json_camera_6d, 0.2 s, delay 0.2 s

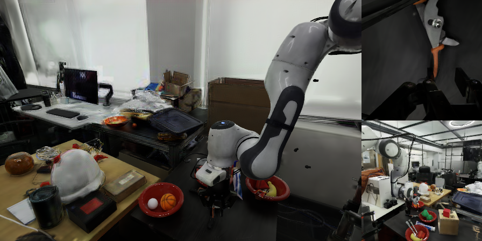R 131 338 669, 0 95 33, 100 2 -7, 35. Camera 586, 0 -94 -35
{"arm": {"position": [0.131, 0.338, 0.669], "rotation": [0.077, -0.325, 0.943, 0.997, 0.025, -0.073], "gripper": 0.035}}

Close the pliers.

{"arm": {"position": [0.125, 0.353, 0.684], "rotation": [0.060, -0.350, 0.935, 0.998, 0.022, -0.055], "gripper": 0.036}}
